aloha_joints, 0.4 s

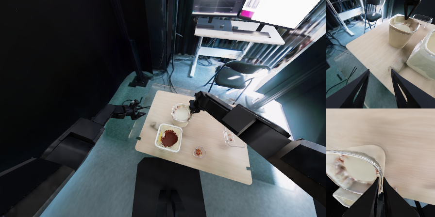R joints -33 18 49 -57 -62 -31 69, 559 -172 144, -8 19 -98, -17 -97 -18, 9. L joints 26 -25 -28 46 -3 -54 11, 567 181 156, 35 -74 -57, -90 -43 0, 51. Torso joints 20. Base. Camera 219 27 775, 51 1 -86, 0 -100 -2
[0.446, -0.428, -0.493, 0.811, -0.060, -0.943, 0.187, 0.51, -0.580, 0.320, 0.859, -1.000, -1.077, -0.545, 1.205, 0.09, 0.020, 0.000, 0.000, 0.000]

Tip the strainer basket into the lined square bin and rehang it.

[0.446, -0.428, -0.493, 0.811, -0.060, -0.943, 0.187, 0.51, -0.601, 0.295, 0.861, -0.905, -1.094, -0.488, 1.207, 0.00, 0.020, 0.000, 0.000, 0.000]
